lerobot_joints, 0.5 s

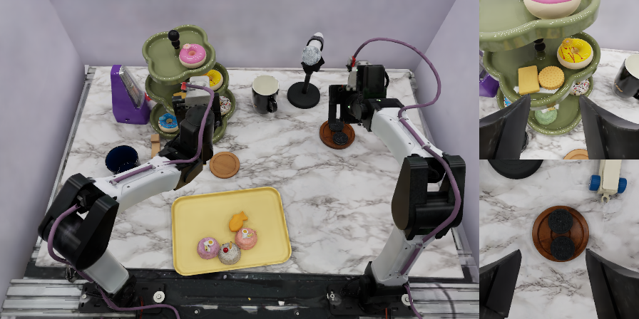R joints 3 103 80 -21 1 0, 477 -276 131, 71 4 -71, 5 -100 0, 74. L joints -36 92 56 29 -43 -6, 438 126 220, 99 12 -10, 12 -99 2, 57. Camera -165 16 955, 51 0 -86, 1 -100 0
{"right_j1.pos": 3.4, "right_j2.pos": 103.4, "right_j3.pos": 79.5, "right_j4.pos": -20.7, "right_j5.pos": 0.8, "right_j6.pos": -0.4, "right_grip.pos": 87, "left_j1.pos": -36.0, "left_j2.pos": 92.4, "left_j3.pos": 56.1, "left_j4.pos": 28.9, "left_j5.pos": -43.0, "left_j6.pos": -6.5, "left_grip.pos": 66}

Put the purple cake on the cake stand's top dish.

{"right_j1.pos": 3.4, "right_j2.pos": 103.4, "right_j3.pos": 79.5, "right_j4.pos": -20.7, "right_j5.pos": 0.8, "right_j6.pos": -0.4, "right_grip.pos": 87, "left_j1.pos": -39.3, "left_j2.pos": 70.5, "left_j3.pos": 44.5, "left_j4.pos": 9.6, "left_j5.pos": -31.0, "left_j6.pos": -8.6, "left_grip.pos": 72}
